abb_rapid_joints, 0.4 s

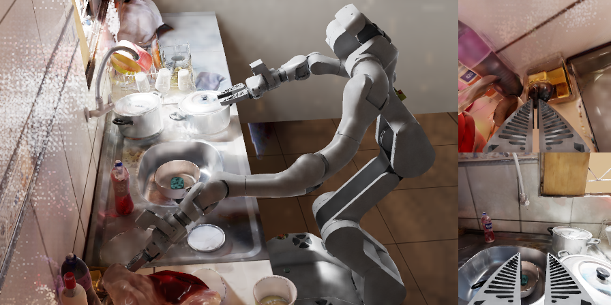R joints -109 -6 30 -158 25 -30 14, 407 -293 216, 94 14 -31, 15 -99 0, 47. L joints 11 38 44 -67 -41 38 28, 775 459 48, 75 39 -53, 9 -86 -50, 7. Camera 564 1572 1241, -8 -82 -56, -100 10 0
T_ROB_R: MoveAbsJ [-109.1,-6.4,30.3,-158.5,25.2,-29.8,14.3], vmax, fine, tool0;
T_ROB_R: g_MoveTo 46.9;
T_ROB_L: MoveAbsJ [10.7,38.1,43.9,-66.8,-41.0,38.5,28.1], vmax, fine, tool0;
T_ROB_L: g_MoveTo 7.4;

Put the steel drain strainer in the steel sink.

T_ROB_R: g_MoveTo 46.3;
T_ROB_L: MoveAbsJ [11.6,40.3,42.1,-74.5,-43.8,43.6,31.4], vmax, fine, tool0;
T_ROB_L: g_MoveTo 0.0;
